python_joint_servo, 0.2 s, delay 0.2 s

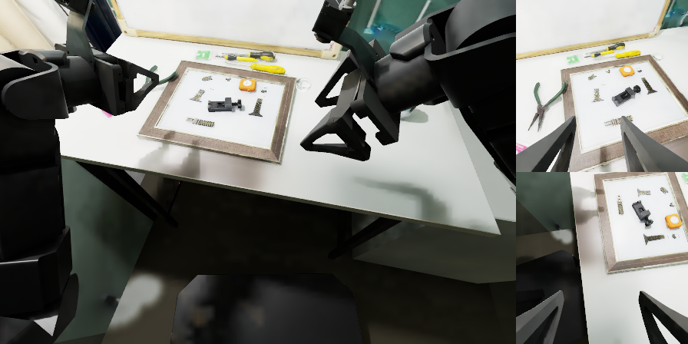R joints -45 34 42 -133 -68 -6 88, 427 -56 160, 22 59 -78, 94 -35 -1, 80. L joints 16 -25 2 123 43 -8 -77, 540 213 146, 77 -41 -50, -47 -88 -1, 45. Torso joints 140. Base. Camera 216 25 393, 49 0 -87, -1 -100 0
right.servo_j([-0.790, 0.596, 0.732, -2.315, -1.185, -0.112, 1.531])
right.gripper.move(0.080)
left.servo_j([0.279, -0.437, 0.042, 2.150, 0.750, -0.143, -1.336])
left.gripper.move(0.045)
torso.move(0.140)
base.move(0.000, 0.000, 0.000)

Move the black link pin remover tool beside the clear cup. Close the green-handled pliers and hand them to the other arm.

base.move(0.019, -0.006, 0.008)
